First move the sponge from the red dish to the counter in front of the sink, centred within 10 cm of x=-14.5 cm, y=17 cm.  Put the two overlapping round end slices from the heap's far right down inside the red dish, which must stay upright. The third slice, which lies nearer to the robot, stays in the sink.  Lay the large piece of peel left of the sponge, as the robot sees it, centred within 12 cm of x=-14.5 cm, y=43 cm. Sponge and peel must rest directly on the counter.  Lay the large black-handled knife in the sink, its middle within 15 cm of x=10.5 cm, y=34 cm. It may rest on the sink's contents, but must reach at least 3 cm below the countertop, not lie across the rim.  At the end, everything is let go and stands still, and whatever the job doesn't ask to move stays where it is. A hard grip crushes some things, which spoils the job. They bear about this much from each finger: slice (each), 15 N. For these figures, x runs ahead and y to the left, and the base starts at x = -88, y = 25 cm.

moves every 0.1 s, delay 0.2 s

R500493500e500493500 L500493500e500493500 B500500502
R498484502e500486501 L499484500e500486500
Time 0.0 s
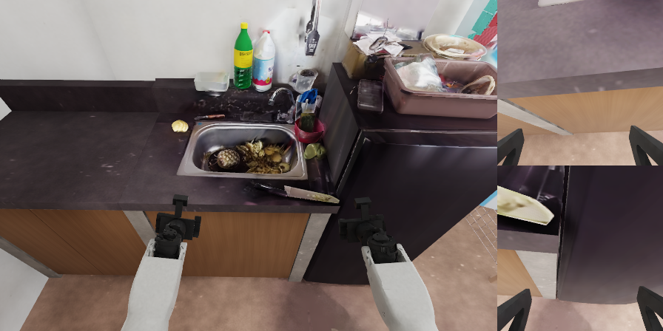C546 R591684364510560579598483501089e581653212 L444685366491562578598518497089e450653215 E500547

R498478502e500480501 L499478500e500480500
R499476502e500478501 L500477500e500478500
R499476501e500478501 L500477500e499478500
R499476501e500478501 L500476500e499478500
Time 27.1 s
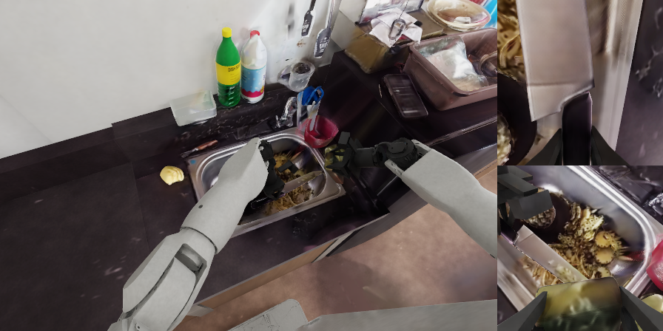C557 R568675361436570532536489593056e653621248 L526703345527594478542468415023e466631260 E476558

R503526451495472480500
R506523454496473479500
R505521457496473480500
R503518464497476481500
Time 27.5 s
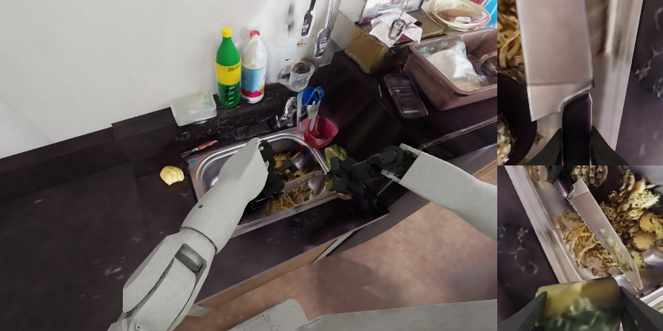C557 R568686342449586508500491600056e660611256 L526703345527594478542468415023e466631260 E476558

R503518471498479482500
R500521481501486481500
R499526489504493480500
R495525495506497483500
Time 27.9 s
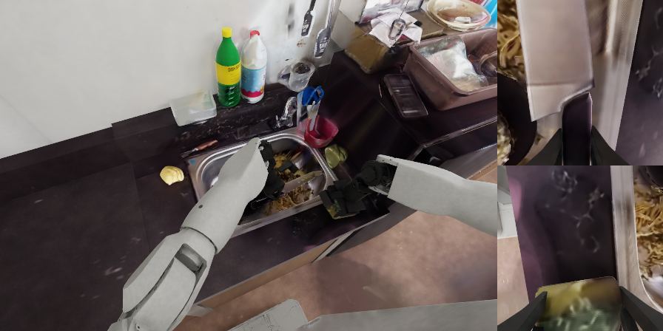C557 R571697328476597493468499595056e660607265 L526703345527594478542468415023e466631260 E476558

R493524496505499486500
R495517500502501492500
R497512503
R499505502
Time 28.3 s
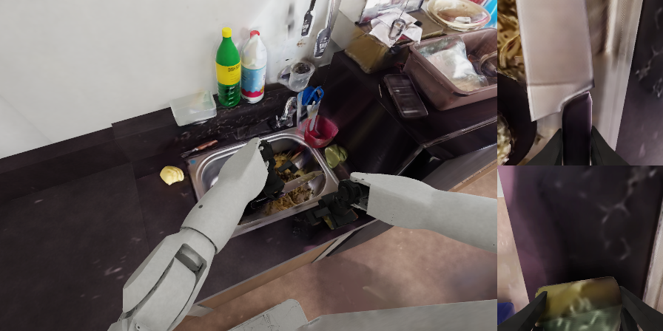C557 R569708325496600499465500594056e655612267 L526703345527594478542468415023e466631260 E476558

hold
hold
hold
hold
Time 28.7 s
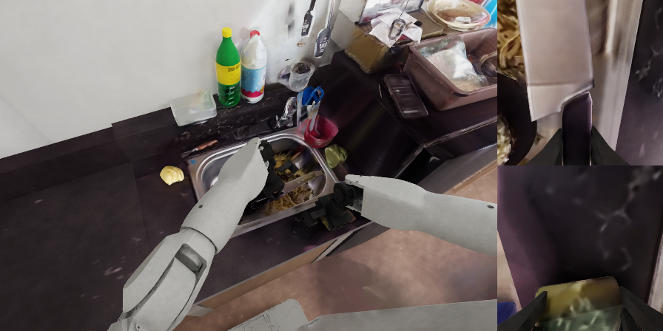C557 R569709326496600499467500594056e653615267 L526703345527594478542468415023e466631260 E476558

hold
hold
hold
R500499500500500500519 L500498500
R500499500500500500519
